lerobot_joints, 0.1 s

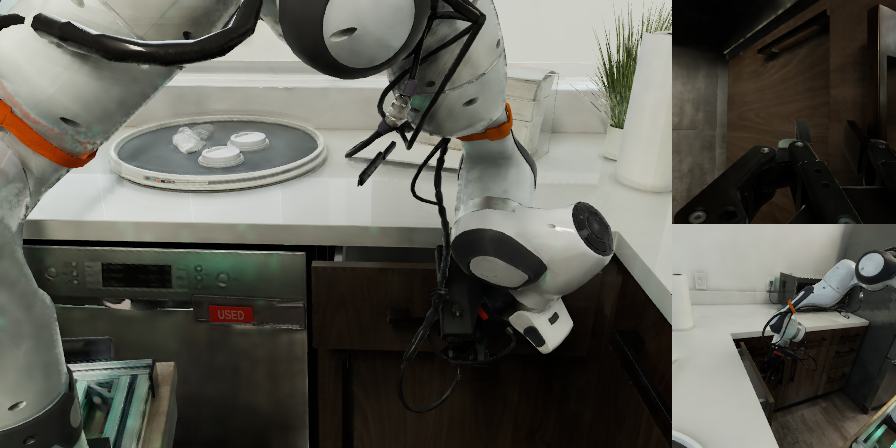R joints 4 48 18 -105 36 138 -11, 314 -509 97, 53 30 -79, 85 -14 52, 27. Camera -494 -238 667, 91 -11 -40, -12 -99 0
{"j1.pos": 3.9, "j2.pos": 47.9, "j3.pos": 17.8, "j4.pos": -105.3, "j5.pos": 36.3, "j6.pos": 138.3, "j7.pos": -11.3, "grip.pos": 33}

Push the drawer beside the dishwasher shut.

{"j1.pos": 7.5, "j2.pos": 53.1, "j3.pos": 18.4, "j4.pos": -96.3, "j5.pos": 36.1, "j6.pos": 137.4, "j7.pos": -7.4, "grip.pos": 33}
